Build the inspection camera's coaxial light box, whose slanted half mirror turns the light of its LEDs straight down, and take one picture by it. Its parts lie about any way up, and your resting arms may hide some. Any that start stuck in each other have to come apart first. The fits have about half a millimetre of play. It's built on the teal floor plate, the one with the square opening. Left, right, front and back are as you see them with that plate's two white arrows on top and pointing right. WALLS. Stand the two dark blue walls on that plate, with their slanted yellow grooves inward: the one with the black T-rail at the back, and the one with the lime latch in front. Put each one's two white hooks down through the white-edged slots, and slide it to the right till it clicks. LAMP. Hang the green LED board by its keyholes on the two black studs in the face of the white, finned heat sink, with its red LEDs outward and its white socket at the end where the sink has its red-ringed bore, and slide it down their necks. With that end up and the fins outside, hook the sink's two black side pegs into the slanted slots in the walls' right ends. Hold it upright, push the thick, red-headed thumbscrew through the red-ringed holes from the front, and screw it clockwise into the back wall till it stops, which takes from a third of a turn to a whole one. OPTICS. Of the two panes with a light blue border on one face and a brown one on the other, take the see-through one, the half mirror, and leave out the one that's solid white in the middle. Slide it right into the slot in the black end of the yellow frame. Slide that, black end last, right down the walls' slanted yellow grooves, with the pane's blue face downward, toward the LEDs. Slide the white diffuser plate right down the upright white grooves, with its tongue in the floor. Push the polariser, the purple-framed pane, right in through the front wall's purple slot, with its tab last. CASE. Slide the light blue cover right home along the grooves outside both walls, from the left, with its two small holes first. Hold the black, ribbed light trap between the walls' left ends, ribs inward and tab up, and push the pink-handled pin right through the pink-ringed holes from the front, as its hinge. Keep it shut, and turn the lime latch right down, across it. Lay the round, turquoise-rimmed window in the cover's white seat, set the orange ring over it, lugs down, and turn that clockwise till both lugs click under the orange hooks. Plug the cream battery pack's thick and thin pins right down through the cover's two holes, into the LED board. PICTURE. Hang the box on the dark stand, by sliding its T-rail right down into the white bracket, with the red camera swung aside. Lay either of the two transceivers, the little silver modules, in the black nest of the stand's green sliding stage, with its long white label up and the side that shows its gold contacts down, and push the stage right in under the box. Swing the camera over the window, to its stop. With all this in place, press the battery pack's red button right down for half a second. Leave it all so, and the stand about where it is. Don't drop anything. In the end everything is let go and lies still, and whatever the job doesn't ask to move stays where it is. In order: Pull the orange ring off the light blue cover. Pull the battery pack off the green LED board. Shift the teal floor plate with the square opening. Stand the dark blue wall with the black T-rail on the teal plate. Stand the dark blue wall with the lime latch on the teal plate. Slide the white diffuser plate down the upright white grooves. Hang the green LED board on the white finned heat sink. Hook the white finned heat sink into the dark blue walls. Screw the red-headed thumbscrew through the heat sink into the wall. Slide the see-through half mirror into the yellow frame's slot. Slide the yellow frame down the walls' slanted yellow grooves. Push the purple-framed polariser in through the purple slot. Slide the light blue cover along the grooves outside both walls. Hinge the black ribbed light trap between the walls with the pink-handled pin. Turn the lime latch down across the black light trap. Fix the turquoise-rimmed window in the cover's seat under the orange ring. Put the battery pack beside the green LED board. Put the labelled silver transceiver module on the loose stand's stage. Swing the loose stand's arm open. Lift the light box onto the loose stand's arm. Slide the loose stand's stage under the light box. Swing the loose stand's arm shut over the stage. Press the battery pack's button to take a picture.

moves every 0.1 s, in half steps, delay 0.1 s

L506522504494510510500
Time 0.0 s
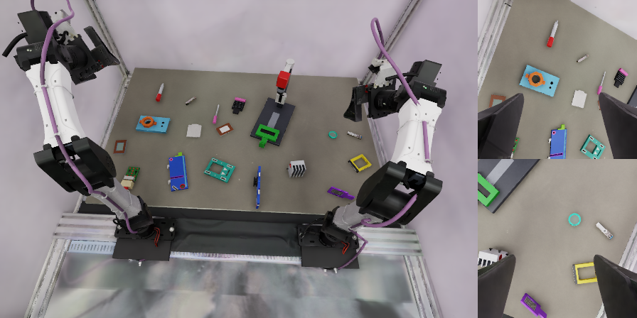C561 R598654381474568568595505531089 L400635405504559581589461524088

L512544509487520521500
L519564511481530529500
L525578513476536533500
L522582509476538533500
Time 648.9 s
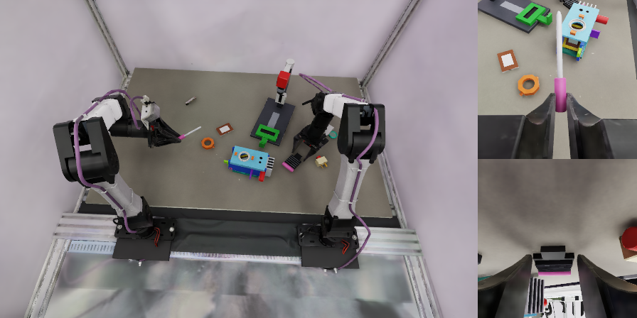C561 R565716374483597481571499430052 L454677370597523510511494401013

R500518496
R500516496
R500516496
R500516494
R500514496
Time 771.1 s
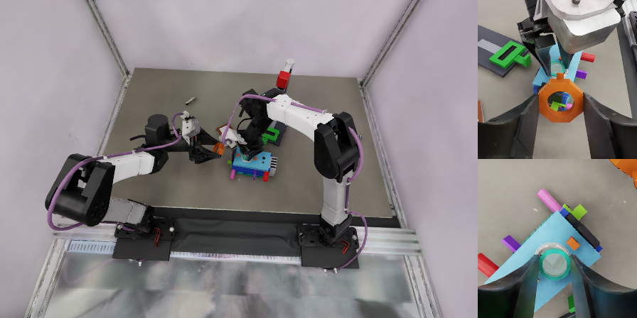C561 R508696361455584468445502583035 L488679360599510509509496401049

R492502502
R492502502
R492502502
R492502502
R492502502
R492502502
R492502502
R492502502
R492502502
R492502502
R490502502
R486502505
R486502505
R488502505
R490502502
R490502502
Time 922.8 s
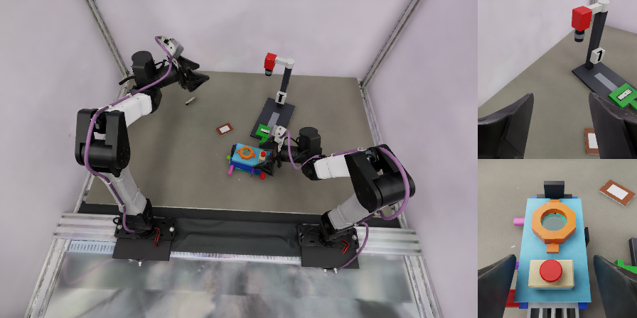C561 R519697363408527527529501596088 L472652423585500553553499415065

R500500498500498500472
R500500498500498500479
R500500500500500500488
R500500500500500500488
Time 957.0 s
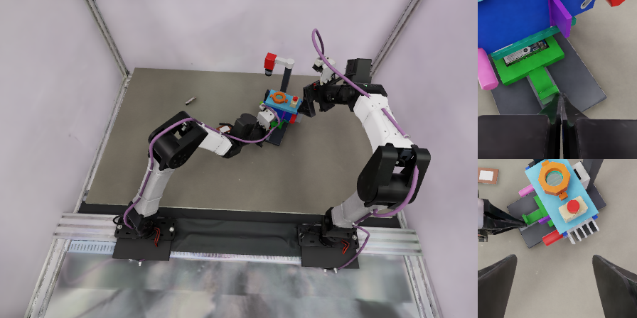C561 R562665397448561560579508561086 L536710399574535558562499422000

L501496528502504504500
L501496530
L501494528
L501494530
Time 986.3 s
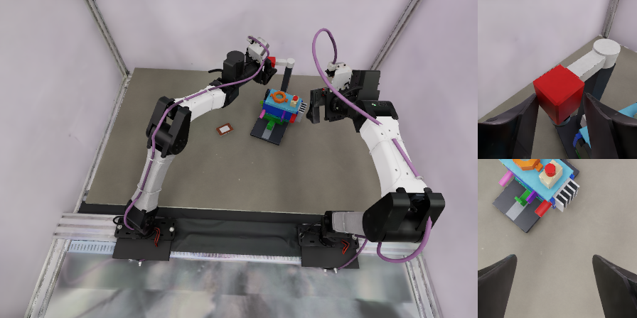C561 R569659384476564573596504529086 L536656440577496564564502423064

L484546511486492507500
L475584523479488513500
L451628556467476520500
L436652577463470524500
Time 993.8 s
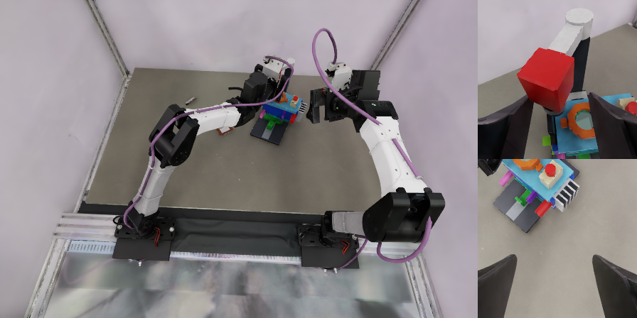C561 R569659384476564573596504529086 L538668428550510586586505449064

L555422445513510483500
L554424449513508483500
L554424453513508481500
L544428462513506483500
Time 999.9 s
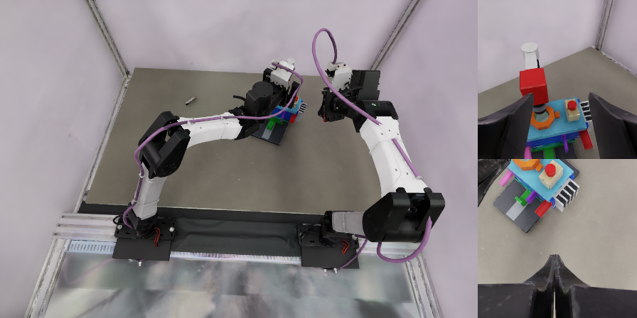C561 R569659384476564573596504529000 L545650404561494579580500439064

R493500520502500500500 L389532489491478512500
R486502539506500500500 L380542502491476512500
R479502559508502500500 L367542530491476512500
R475496571514502501500 L358542549491476512500
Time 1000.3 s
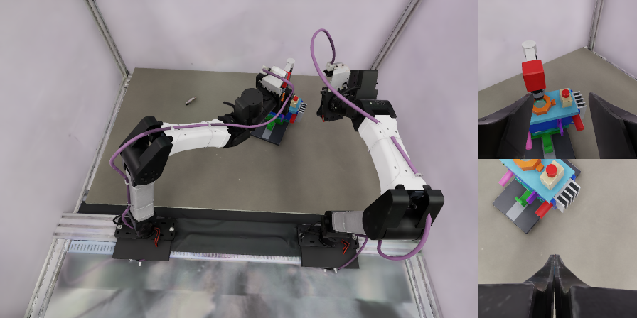C561 R568661386475565572595504530000 L538647397561494579579499438064

R480484575516506501500 L355542575491476512500
R489474559518506501500 L375546576491476514500
R489468557518506501500 L384552580489478515500
R490470549518506501500 L399562567487482515500
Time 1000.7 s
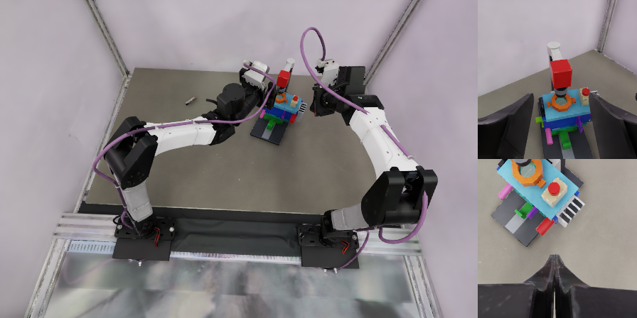C561 R565663394475562574596503529000 L526644404560491580580499440064

R485474557516506501500 L392564577485482517500
R483480563516504501500 L380562590485480515500
R486480553514504501500 L394558577487480515500
R492478542514504501500 L409556562485480513500
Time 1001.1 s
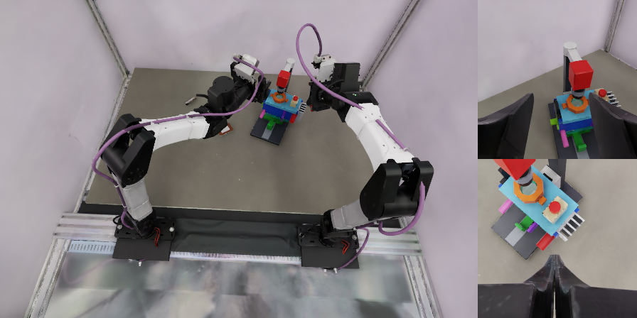C561 R562663400475560576595502530000 L518645412559492580581500441064

R490476549516506501500 L419556558485482513500
R483474561518506501500 L413556568485482513500
R476476575518506503500 L411556570485480513500
R476480577518506503500 L415558568485478513500
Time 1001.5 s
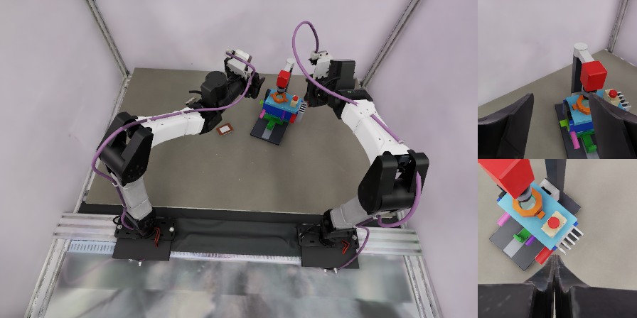C561 R560663406476557578596501529000 L514644415560491579580500439064

R485478561516506503500 L429566555483480513500
R492484546514506501500 L442574543481482515500
R496490532512504501500 L444576541481480515500
R495496528512504501500 L440576545481478515500
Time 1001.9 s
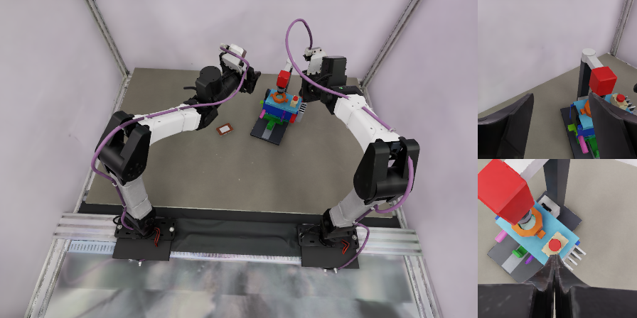C561 R558665412476555580596500528000 L513642416561489578579501438064

R495496522510504502500 L438578545479476515500
R495504518508504502500 L438578545479476515500
R497514514 L444576541481478513500
R497522512 L461568528483484513500
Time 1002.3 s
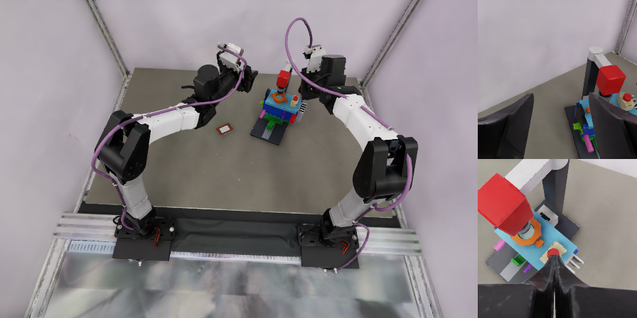C561 R558663414476551583596500528000 L508645421557493582582501443064

R496530510 L480554511486490509500
R496532510 L494538498490496506500
R496526508 L498520494494498504500
R498518506 L502508494
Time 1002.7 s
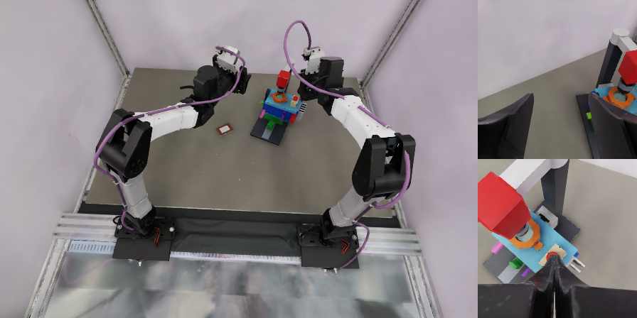C561 R558667415476551582596500528000 L505652422553501585585501447064

R498512504 L504498494
R498510504 L506492496
R498510504 L504492496
R498510502 L504490498
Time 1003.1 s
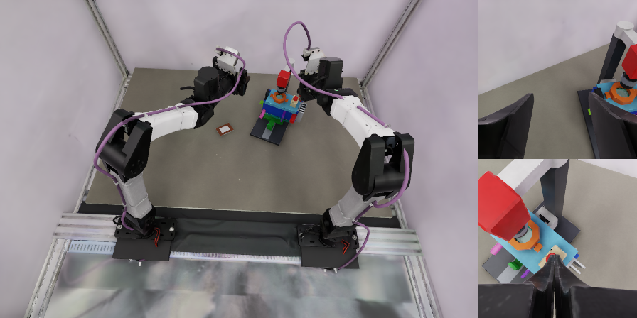C561 R558667416476551583596500528000 L505653422553502585585501447064

R498512502 L502490498
R500510500 L502490498
R500504500 L502490498
L502490498
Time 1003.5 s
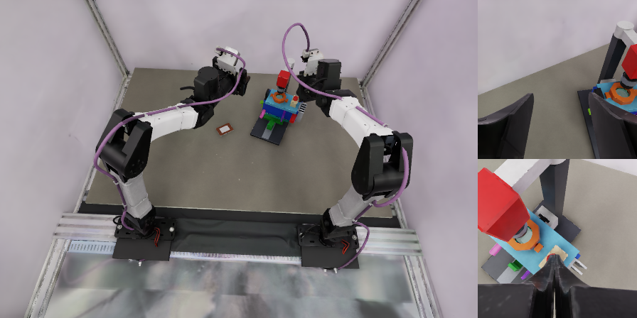C561 R557669416477551583596500527000 L505653422553502585585501447064

L502490498
L502490498
L502490498
L502490498
R498502502 L502492498
R498508502 L502492498
R496512504 L502492500
R496518504 L502492500
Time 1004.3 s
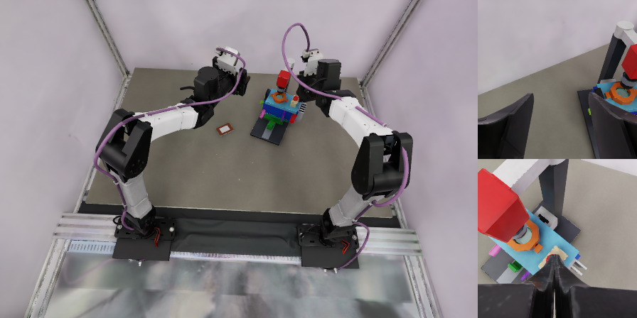C561 R557668416477551583596500526000 L505653422553502585585501447064

R496520504 L500492500
R496520504 L500492500
R498518504 L500494500
R498516504 L500494500
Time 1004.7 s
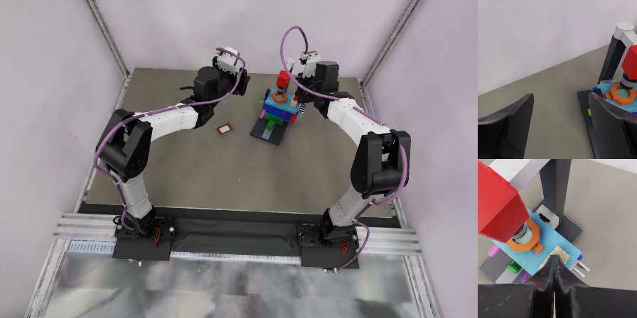C561 R557671417477551583596500527000 L505653422553501585585501447064

R500518502 L500494500
R500518502 L500494500
R500518502 L500496500
R500518502 L500496500
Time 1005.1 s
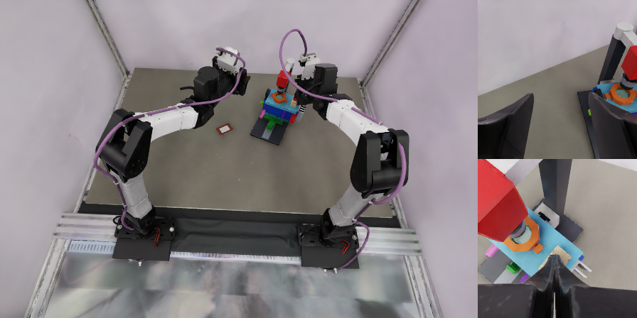C561 R557673417477551583596500527000 L505653422553501585585501447064

R500520502 L500496500
R500526500 L500496500
R500526498 L500496500
R502524496494500498500 L500496500
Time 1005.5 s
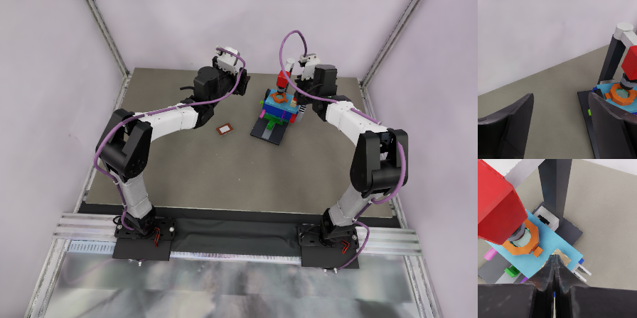C561 R556673418477548584596499527000 L505653422553501585585501447064

R502524494492500498500 L500496500
R502526494492500498500 L500496500
R502526494492500498500 L500496500
R502524494492500498500 L500496500
R502524494492500498500 L500496500
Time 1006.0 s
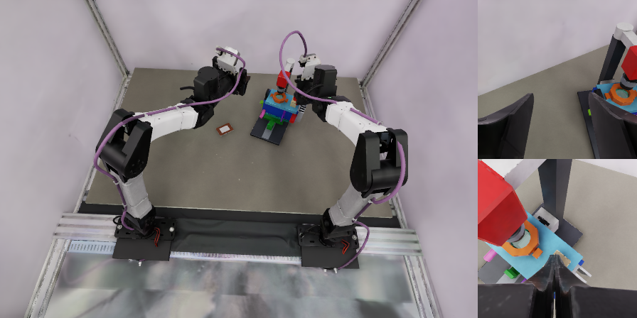C561 R556674418477549584596499527000 L505653422553501585585501447064

R502520494492500498500 L500496500
R502516492494500498500 L500496500
R502516492494500500500
R502516492494500500500 L500496500
R502514494 L500496500
R502514494
R502514494
R502514494
R502514494
R502514494
R502512494
R502512494
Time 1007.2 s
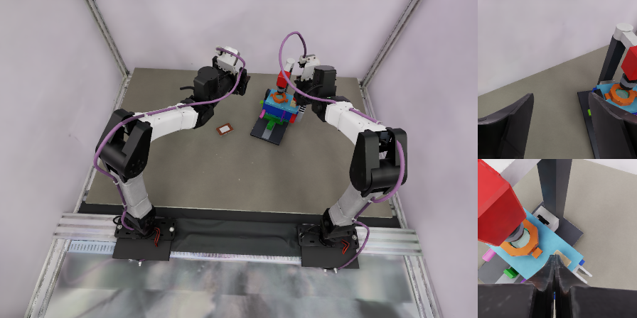C561 R556674418477549584596499527000 L505653422553501585585501447064

R502512494
R502512494
R502512494
R502512494
R502512494
R500512494
R500516494
R500518494
R502518494
R502518494
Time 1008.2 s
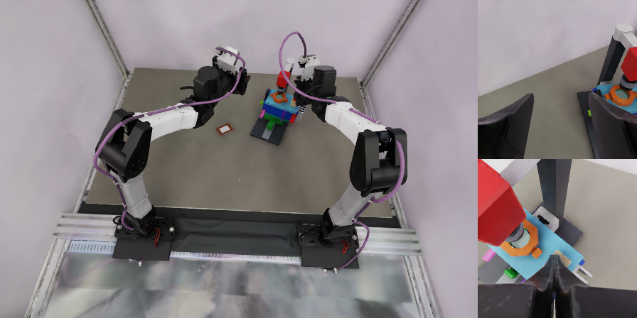C561 R556674418477548584596500526000 L505652422553501585585501447064

R502518494
R500518494494500498500
R500518494494500498500
R502518494494500498500
R502518494494500498500
R502518494494500498500
R500518494494498498500
R502518494494498498500
R502518494
R502518494
R500518494
R500518494
R500518494
R500518494
R498518494
R498518494
R498518494
R500518494
R502502494
R502486494
R502468494
R502452496
R504442490
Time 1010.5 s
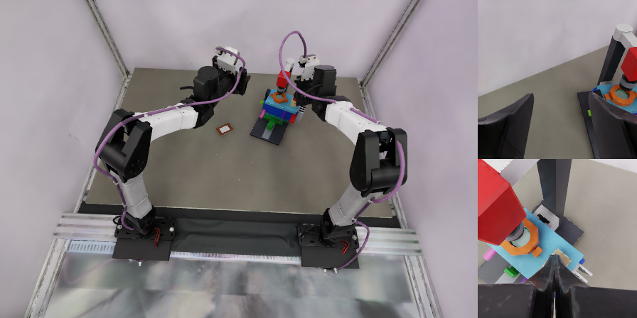C561 R557674417477552583596500526000 L505652422553501585585501447064

R503432486
R503420484508498500500
R505408480512498499500
R507396474514498501500
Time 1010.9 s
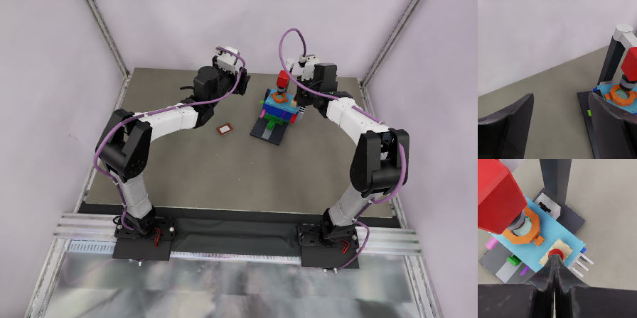C561 R557675413478559578596501526000 L505652422553501585585501447064

R509382476522498501500
R509358484532498502500
R508352502540498504500
R508352502540498504500
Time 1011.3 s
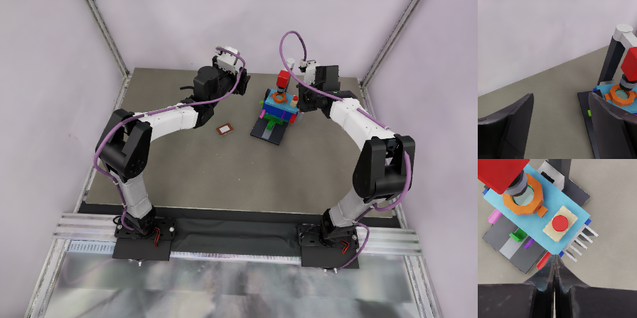C561 R558673405479565573596502526000 L505652422553501585585501447064

R510360498538498504500
R510360492538498504500
R508362500540498504500
R505370512540498504500
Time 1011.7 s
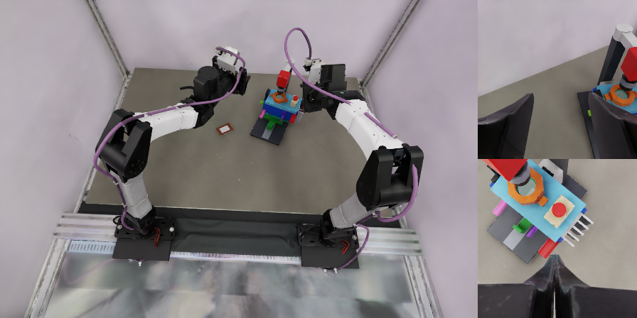C561 R560668400479564573597503525000 L505652422553501585585501447064

R501386522538498502500
R499396526536496502500
R499396530538496502500
R500392532540496504500
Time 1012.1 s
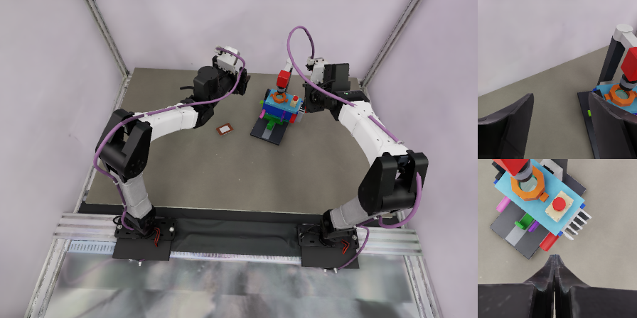C561 R560667399479565573597503526000 L505652422553501585585501447064

R500394534540498504500
R498400534538498502500
R498422532532498500500
R497456524520498501500
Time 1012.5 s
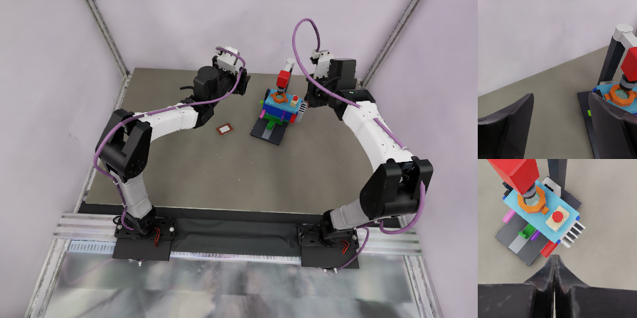C561 R560655401477554581596501526000 L505652422553501585585501447064

R497490514508498500500
R498508508
R498512504
R500514502
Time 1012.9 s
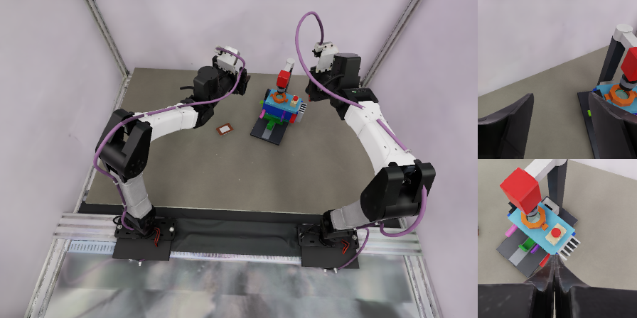C561 R560652403476549584596499527000 L505652422553501585585501447064

R500516500
R500518500
R500516500
R500514500
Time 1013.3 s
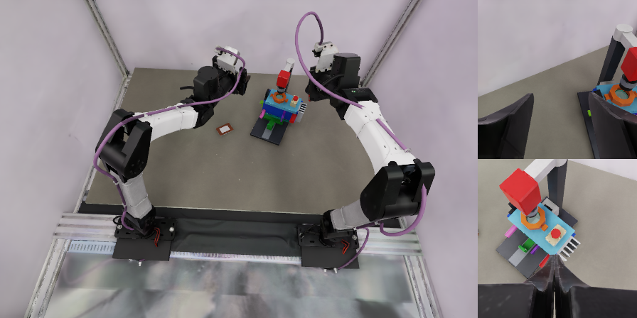C561 R560653403477550583596500527000 L505652422553501585585501447064

R500510498
R500506496
R500504496
R500504496
R500506496
R500504496
R500506496
R500504496
R500504498
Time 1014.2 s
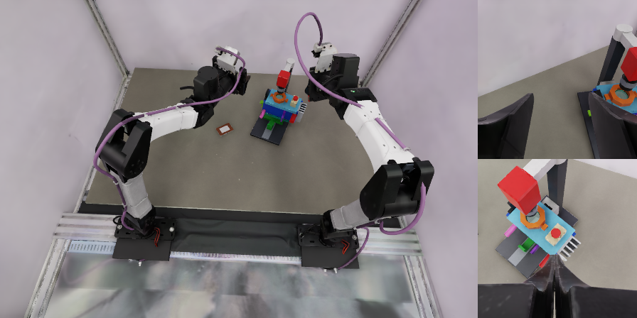C561 R560654404477551583596500527000 L505652422553501585585501447064

hold
hold
hold
L513510483496506502460
L527520469492510506460
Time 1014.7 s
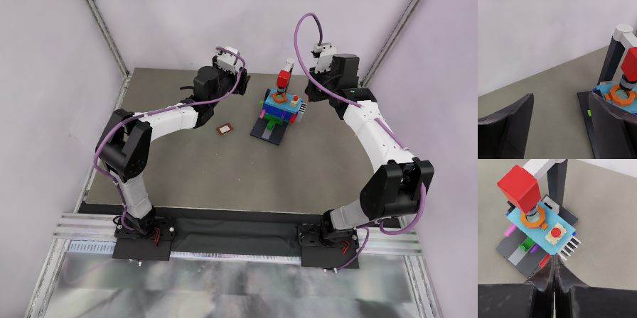C561 R560654403477551583596500527000 L505652422553501585585501447054

L540530456488514509460
L545540446485518513474
L543548444483518515479
L539556444481518515492
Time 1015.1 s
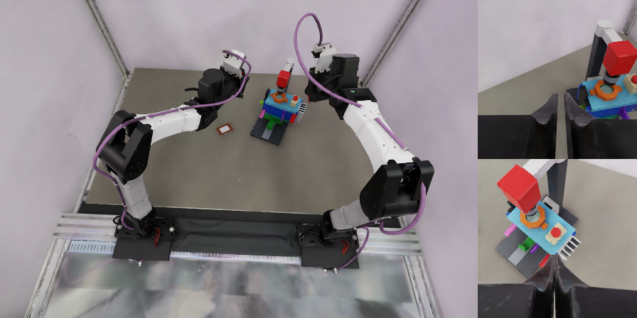C561 R560654403477551583596500527000 L512654416559504581581501441000

L537560444479518517500
L537564444479518517500
L539564442479518517500
L539562442479518517500
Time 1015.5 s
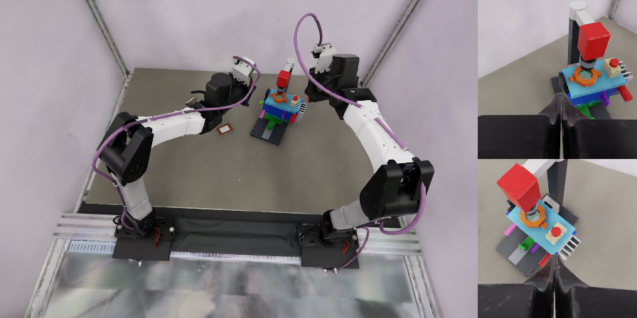C561 R560654403477551583596500527000 L518659409565513575576501435000

L539560442479518517500
L537560442479518517500
L540566456485512513500
L545572470488508511500
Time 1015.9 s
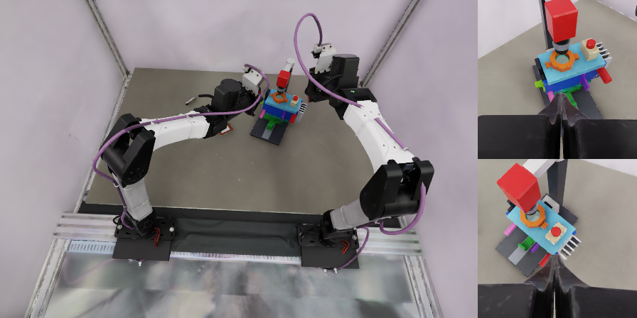C561 R560654403477551583596500527000 L525664401570522568570501429000

L549580482490504506500
L554598491492500506500
L554604499492496506500
L552596502494494502500
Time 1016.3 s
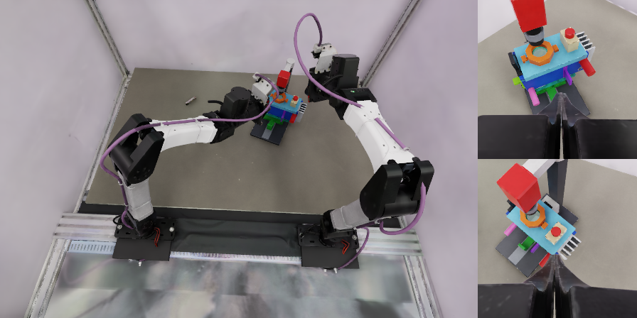C561 R560654403477551583596500527000 L532673397572526565567501426000

L552582502496494500500
L550570504498494496500
L536554506500494496500
L527554515498494496500
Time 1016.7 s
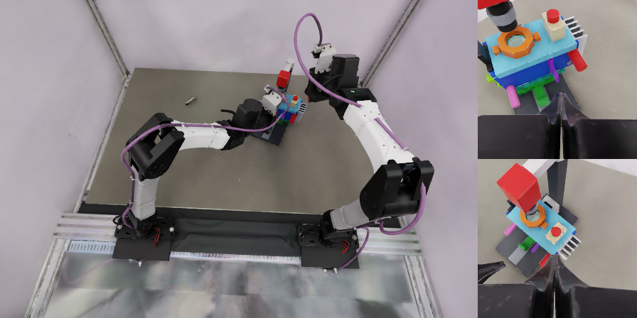C561 R560654403477551583596500527000 L540682395572527565567501425000

L517554521498494498500
L513548523498494498500
L511554522496494500500
L509554520496496500500
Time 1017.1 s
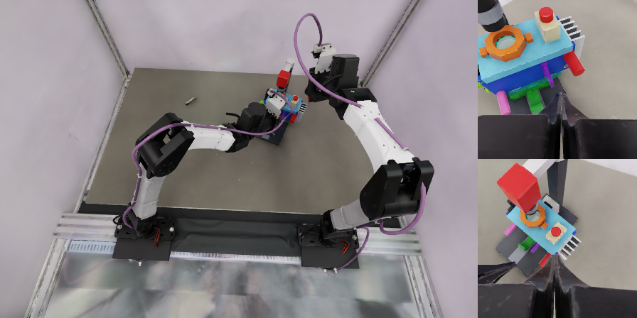C561 R560654403477551583596500527000 L542686397572525565567501426000

L509552520496496500500
L507552518496496500500
L505548514496496500500
L503546516496496500500
